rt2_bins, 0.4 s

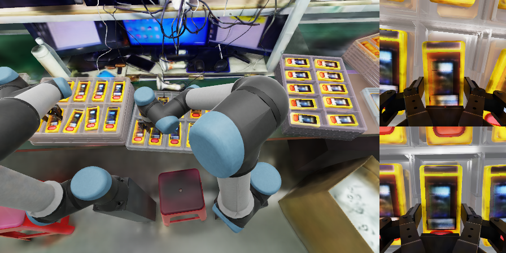R 284 119 46, 0 0 -100, -11 -99 0, 55. L 333 599 111, 0 0 -100, 8 -100 0, 55. Camera -171 -40 925, 48 -1 -88, -3 -100 0

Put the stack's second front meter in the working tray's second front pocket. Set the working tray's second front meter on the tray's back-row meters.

0 128 128 151 128 128 128 123 128 128 153 128 128 128 123
